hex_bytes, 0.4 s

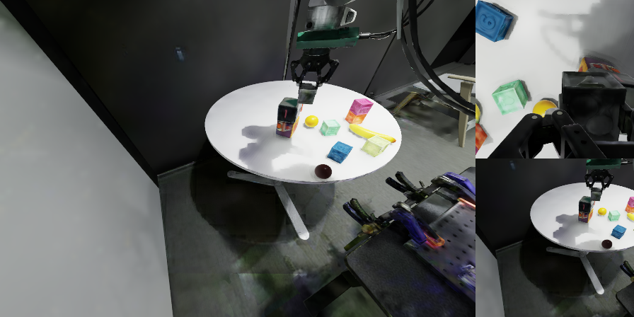R 231 233 545, 3 100 1, -94 2 33, 49. Camera 455, -6 71 70, 100 8 0

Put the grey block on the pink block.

6325C38607F680071CE80
